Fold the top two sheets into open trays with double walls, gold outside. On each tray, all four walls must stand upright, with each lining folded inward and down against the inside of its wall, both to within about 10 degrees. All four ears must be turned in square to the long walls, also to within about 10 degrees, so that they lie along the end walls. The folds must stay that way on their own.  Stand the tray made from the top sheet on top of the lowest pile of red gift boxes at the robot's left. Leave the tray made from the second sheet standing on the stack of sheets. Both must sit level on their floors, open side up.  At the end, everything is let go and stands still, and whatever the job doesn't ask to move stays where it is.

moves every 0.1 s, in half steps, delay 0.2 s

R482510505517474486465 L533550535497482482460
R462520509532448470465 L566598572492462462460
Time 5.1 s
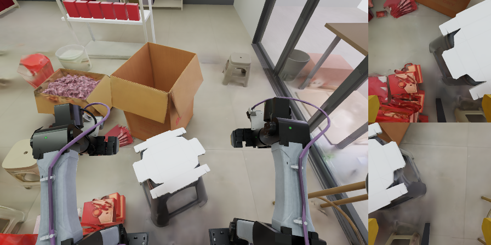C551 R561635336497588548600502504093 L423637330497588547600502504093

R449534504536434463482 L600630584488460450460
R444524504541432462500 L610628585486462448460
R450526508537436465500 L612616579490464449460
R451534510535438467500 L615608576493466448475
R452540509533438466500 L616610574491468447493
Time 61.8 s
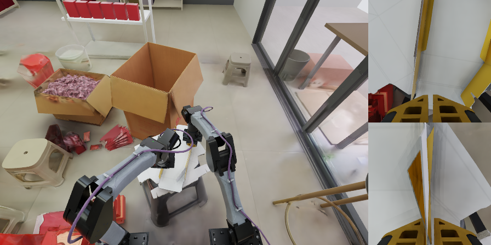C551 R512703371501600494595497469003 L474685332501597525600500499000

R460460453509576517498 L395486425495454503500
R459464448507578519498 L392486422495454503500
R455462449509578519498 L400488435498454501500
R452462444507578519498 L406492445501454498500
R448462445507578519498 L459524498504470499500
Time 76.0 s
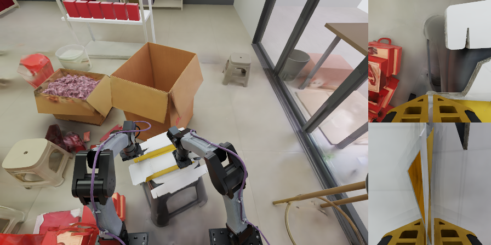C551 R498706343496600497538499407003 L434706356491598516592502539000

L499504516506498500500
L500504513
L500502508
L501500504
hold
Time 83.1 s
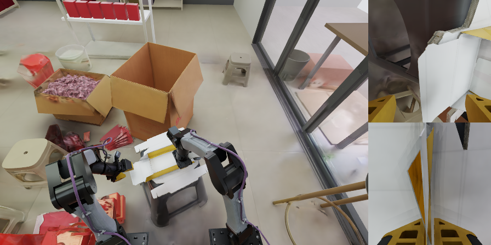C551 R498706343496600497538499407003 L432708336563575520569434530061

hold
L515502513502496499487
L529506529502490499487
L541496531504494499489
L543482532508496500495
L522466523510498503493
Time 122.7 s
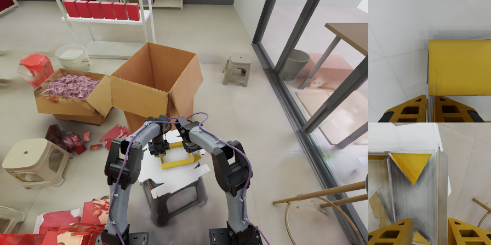C551 R519697365527592528592467520028 L470706357500600493598501522003

R500504500
R501506498
R501506498
R501504498
hold
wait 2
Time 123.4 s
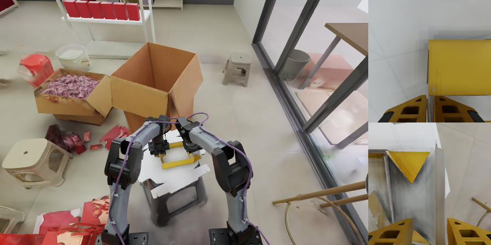C551 R519697364527592528592467520028 L470706357500600493598501522003

hold
hold
hold
R470498502492492539519
R443494502487484580519
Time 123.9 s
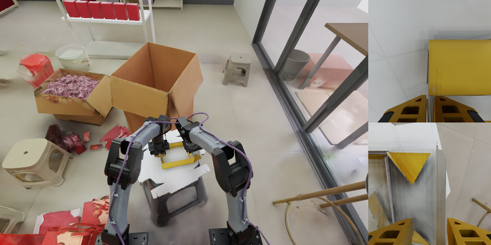C551 R519697365527592528592467520028 L470706357500600493598501522003

R440490499484484595521
R440484499484486595512
R439488496486486590523
R441492495484484587517
R454518493481486584521
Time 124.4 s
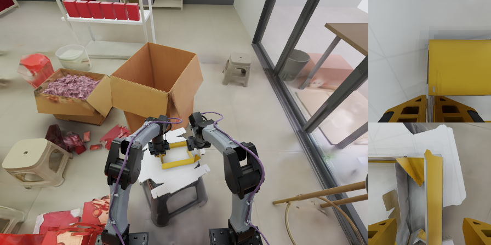C551 R517696366487597522597508521065 L470706357500600493598501522003

R464540494478490579512
R471548493479492571506
R469554491479494565500
R468548488481496551500
R470534489484498541500
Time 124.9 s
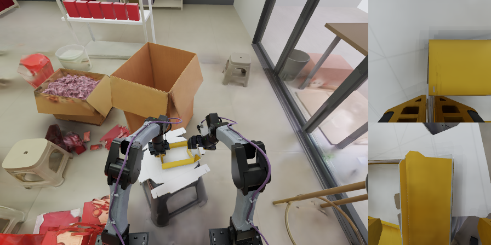C551 R518701366451586515587546517086 L470706357500600493598501522003

R455504491491498529495
R441484489494498519495
R442476491497502503500
R447466497501504490500
R450464500505504483495
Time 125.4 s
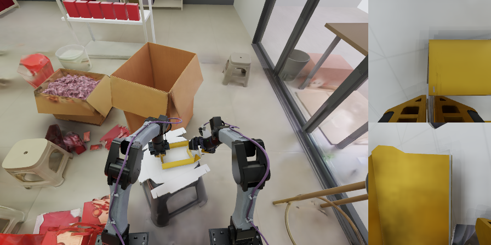C551 R515702365444582513582555514081 L470706357501600493598501522003

R455466503506506479495
R452482494501500484500
R447494480495496490500
R458498479492496498500
R471496485493498502500
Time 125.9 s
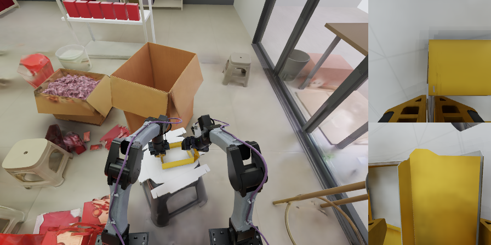C551 R507699364456588517589542518077 L470706357500600493597501522003

R482494490493500504500
R482494490492500506500
R482494490492500506500
R482494490493500504500
R484494491494498505500
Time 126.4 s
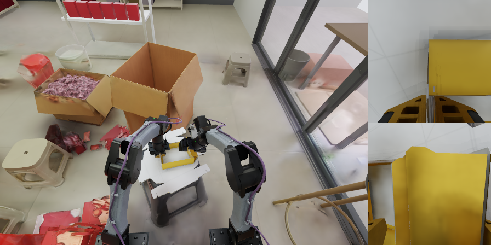C551 R506700363457589516590541518077 L470706357500600493597501522003

R485496494494498505500
R487498494496498505500
R489500495496498505500
R491502495
R493502496
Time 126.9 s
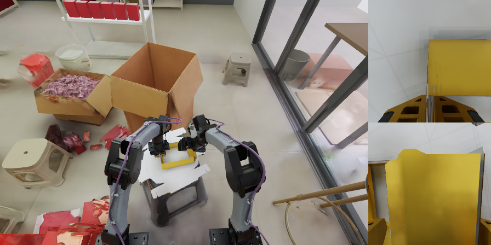C551 R505699363457589515590541516077 L470706357500600493598501522003

R495502496
R497504497
R498504499
R500504500
R500504500
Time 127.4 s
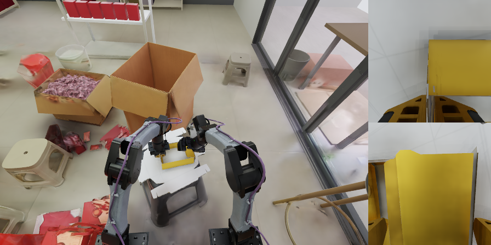C551 R504698362454588514589543517077 L470706357500600493598501522003

R500506500
R502506501
R502506501
R502506501
R500506500
R502504501
R502504501
R500504500
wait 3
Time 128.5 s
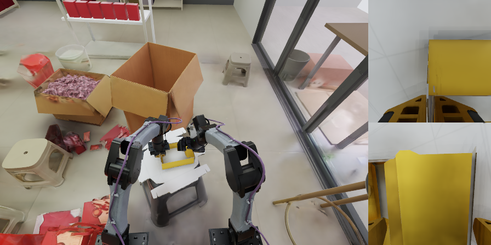C551 R504698362454588514588543517077 L470706357500600493598501522003

R522476488498502470500
R545450476496504443500
R555426485502500436481
R562416495509498440481
R575442506510500445481
R583466514512502445490
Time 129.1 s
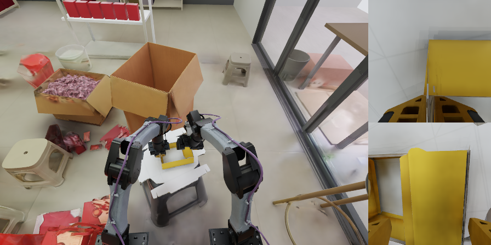C551 R504689362471595513595526519059 L470706357501600494598501522003

R564478511512502453494
R539480508513502464500
R525486506512500474500
R524492505508502479500
R529492507507504483500
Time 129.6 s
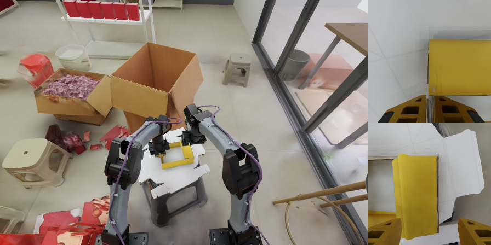C551 R509684363488598519597507521048 L470706357501600494598501522003

R531492507506504485500
R529492509506504487500
R527492508506504487500
R525492507505504489500
R519492506505502491500
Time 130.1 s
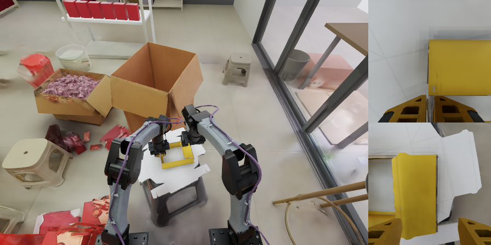C551 R510684363492598520598504521048 L470706357501600494598501522003

R513492506506502495500
R505492504
R501492502
R499494502
R498494499
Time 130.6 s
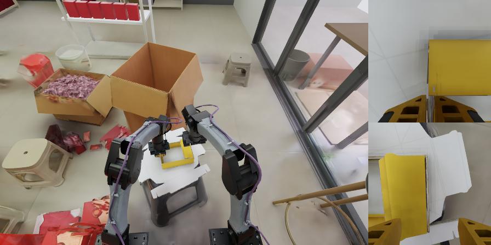C551 R512684364497598521598499520048 L470706357501600494598501522003

R498494499
R498494499
R499494498
R499496498
hold
R499504498
R501506498
R501504498
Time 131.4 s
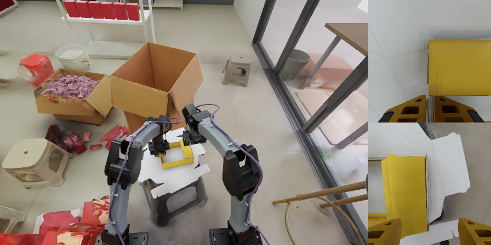C551 R512683364496597522598499520048 L470706357501600494598501522003

hold
hold
hold
hold
R490524505501500502520
R480548511505502504520
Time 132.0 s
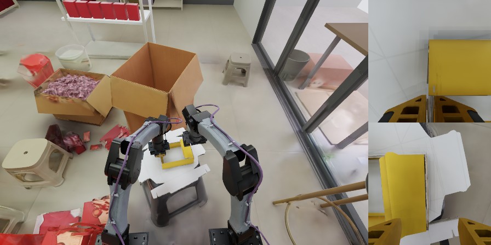C551 R512683363497598522598499520048 L470706357501600494598501522003

R482566511505502504511
R483570516507502504500
R482570518507502504500
R480572517505502504500
R495576517503502503482
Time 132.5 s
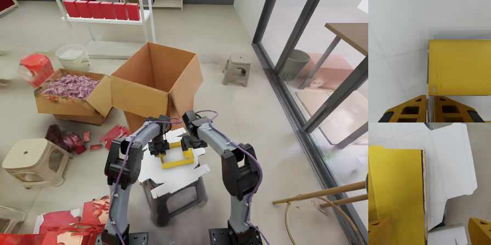C551 R513693362496597522598499520068 L470706357501600493598501522003

R508580515499502502482
R511572512496502501490
R509570505492502500479
R511570499490504499479
R509564497490504497489
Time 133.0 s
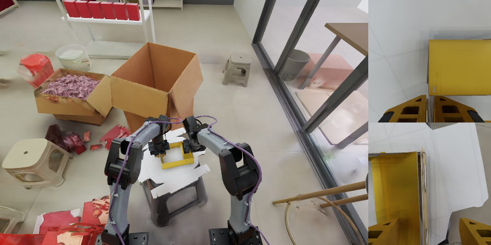C551 R512700363494597525598500520041 L470706357501600493598501522003

R502558492489502497486
R493552488489502497486
R489548486489502495493
R495544488491502495483
R501542490491502495484
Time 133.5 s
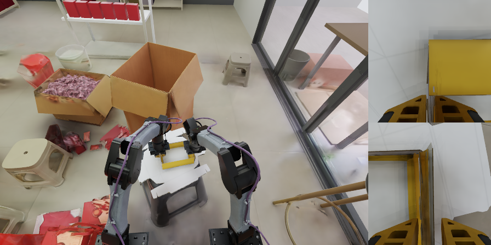C551 R512703363494597525598501520017 L470706357501600493598501522003

R501534496491502495500
R501526502493502496500
R502526501493502496500
R502526501493502496500
R502526501493502496497
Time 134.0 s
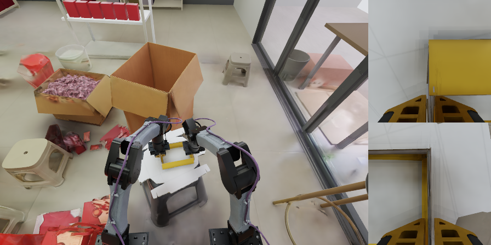C551 R511703363494597524598501521004 L470706357500600493598501522003

R500526500493502496497
R502526501493502496497
R502526501493502496497
R502526501493504496497
R502524499493504496497
R504522495493504496497
R504522493493506496497
R504522493493506496497
R506522495495506496497
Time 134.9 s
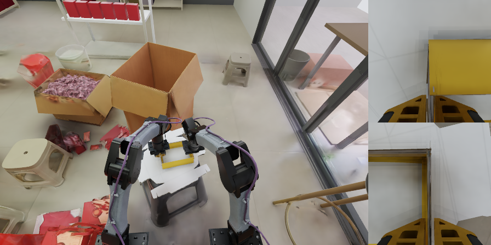C551 R511703364494597524597500523003 L469706358501600494597501523003

R506522495494506498497
R506522495494506498497
R504522493494506498497
R504522493492506498497
R504522493492506498497
R504522493494506498497
R504522495494506498497
R505522491493506496540
R508522488491506495540
R509490484491504495527
R511444484
R510412486 L499500504
R508390488 L498500506
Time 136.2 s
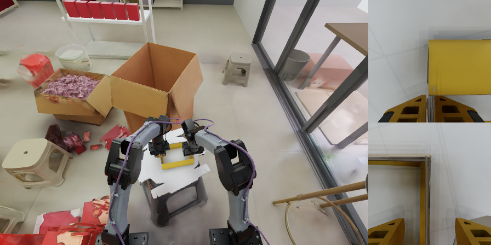C551 R512706362496598519598500521043 L470706357500600493598501520003

R508380486502502501500 L499500504
R509382484502500501500 L499500504
R527372487501500502500 L496498499499496502498
R545364490503500505500 L494496492498496501498
R537384465507494504500 L487452496502502501498
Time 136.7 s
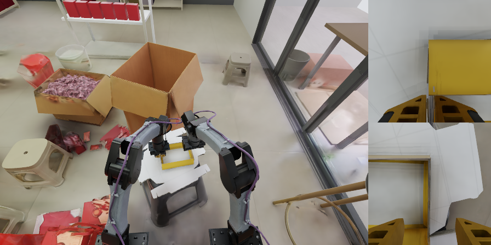C551 R511690363496598519598499521043 L470706357500600493598501521003

R525410438511490503500 L479408500507508498498
R502448432522462496500 L435416487511514497498
R486478448530438490500 L392434476518518497498
R480496463533426487500 L352464450513516500498
R478498477537424488500 L342490442506514502498
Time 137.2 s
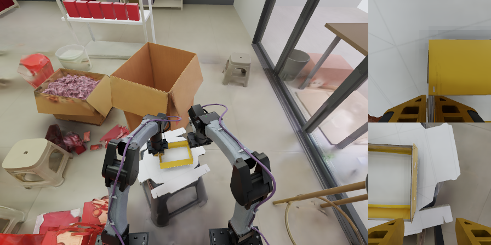C551 R517678354495597523595497532043 L463698354501600494599500517003

R476492476538424491500 L350498449506518502498
R471488472539424495500 L357496453508520502498
R467486469538424497500 L355490453510522503498
R465488469536424498500 L354488450509522505498
R464490466536424498500 L353488448507522506498
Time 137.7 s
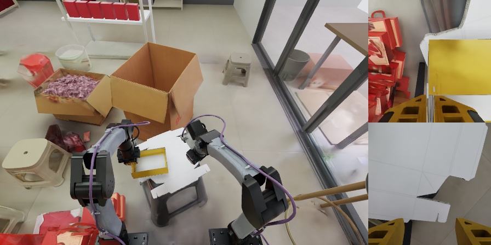C551 R515684344490595531571485569043 L432697339503600491599498516003

R464492466536422498500 L352492443505522506498
R463494464534422500500 L351498445501522504498
R461492463533422501500 L350504443498520501498
R461494461533422501500 L351502441496520501498
R460494459533420501500 L352502443496520501498
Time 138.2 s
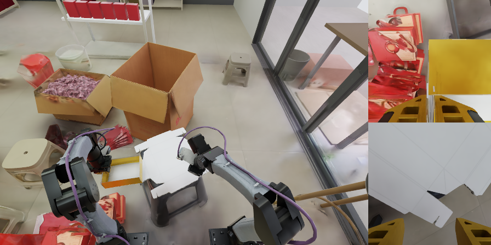C551 R513688335483592536534471590043 L402696327504600493599497514003

R461496457533420501500 L350504443496518501498
R461496457533420501500 L351506441496514501498
R461498455532422503500 L369526457499510504498
R461498455532422503500 L388546475500506506498
R463500456528426504500 L408562485500508506498
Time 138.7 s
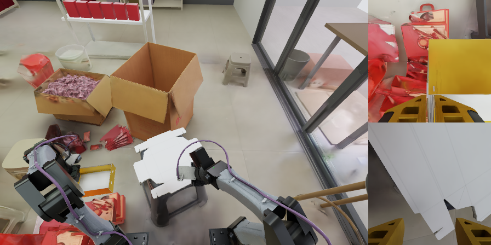C551 R511693325472589536490460591043 L371696317503600495599498515003

R464500454526430504500 L408566493502506509498
R472496469519456508500 L425580492502506509498
R476490482511478512500 L443596483500502506498
R478484496509490513500 L452606486500504506498
R480482498506492514500 L458614486500504506498
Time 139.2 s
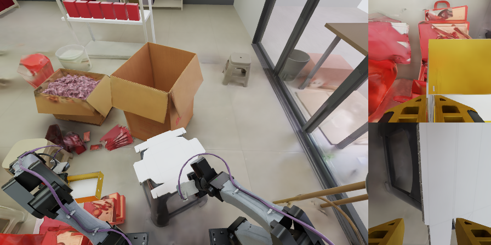C551 R509697317466588533461455580043 L358708314502600496599499515003

R480482496506492514500 L465638485502504509498
R480482496506492514500 L469656485503502511498
R480482496507492512500 L480672482502502509498
R484486497505494512500 L485678481500502506498
R488492498504496507500 L475668484502502509498
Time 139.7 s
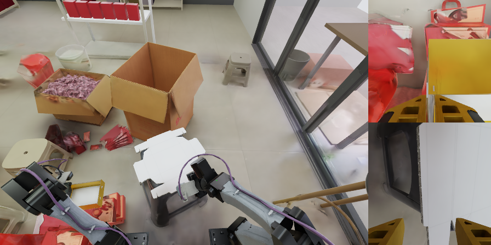C551 R508696318463586534461453579043 L356733311502600496599498515003

R494498498 L466656490503502511498
L473630486502502509498
L477606485500502508498
R504500507499502498500 L481568492500502506498
R508502515497506495500 L486544498
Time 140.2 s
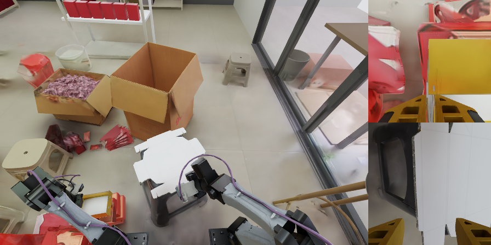C551 R506695317459585534462450578043 L357762307504600495599497515003

R509502513497506495500 L488526498
R505502512497506495500 L490520497
R505500512499506496500 L493518494
R505500512499506496500 L496518493
R505498512499506496500 L496518493
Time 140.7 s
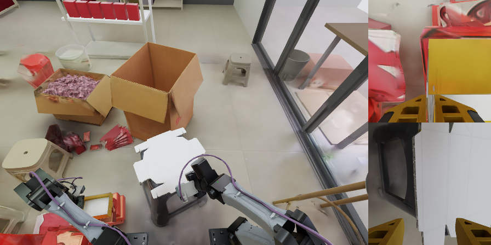C551 R506695317459585534461450578043 L355765308502600496599499515003

R507500512499506496500 L498516493
R505498512 L498512493
R505496510 L495504496
R508498507 L494500498
R508502502 L496500499
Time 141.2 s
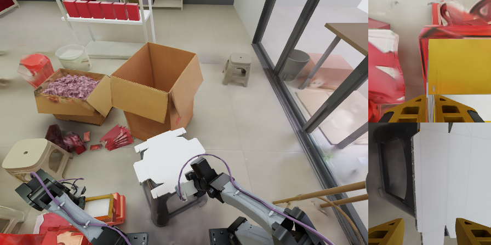C551 R506695318460585534461450578043 L356768307502600495599499514003

R508504500
R505504497
R503504497
R503502497
hold
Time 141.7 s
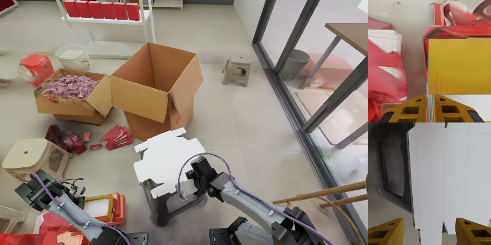C551 R507695319461585535462451578043 L355768307501600495599500514003

hold
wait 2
L501508496
L502514494
L502518494
L499518496
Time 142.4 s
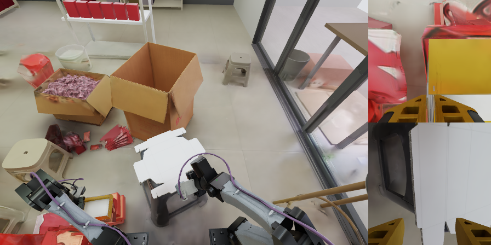C551 R507695319462586535462451579043 L355769306501600494599499514003

L496514501
L493514504
L493514504
L493508504
L495504503
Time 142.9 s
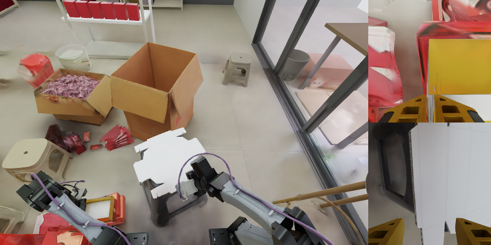C551 R507695319462586535462451579043 L356773305502600494599499515003

L494500505
L494498505
L495498503
L495500503
L495500503
L497500503
L499500502
hold
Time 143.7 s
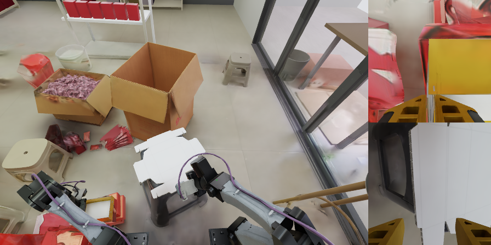C551 R507695319462586535462451579044 L355773306501600495599500514003

hold
L502502499
L502504499
L502504499499500498540
L502504499499500498540
L502502501499500498527
hold
L505500497
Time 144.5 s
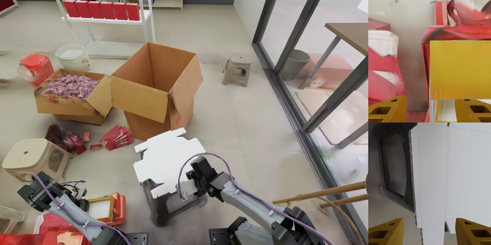C551 R507695319462586535462451579043 L355774306501600495599500514042

L507500496
L507500496
L507500496
L505488497
L502476499
